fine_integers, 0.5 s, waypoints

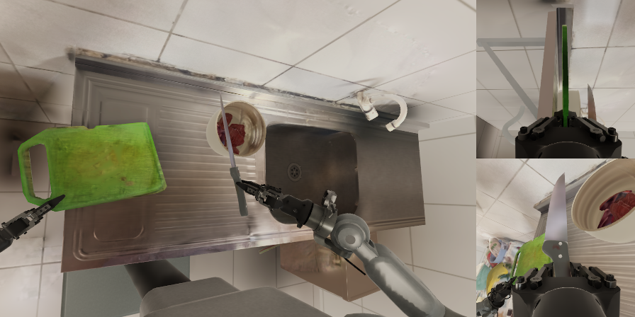R 303 -146 278, 42 73 -54, 24 -66 -72, 29. L 268 268 152, 63 -77 0, 0 1 100, 7. Camera 286 223 903, 12 -49 -86, 0 -87 50
30347,-14599,27785,-22035,-470,-6199,2943,26846,26819,15159,14966,5404,5297,703

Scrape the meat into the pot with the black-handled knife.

32188,-10255,26020,-23328,-3305,-6736,0,26914,27570,13495,14978,5429,5385,2592
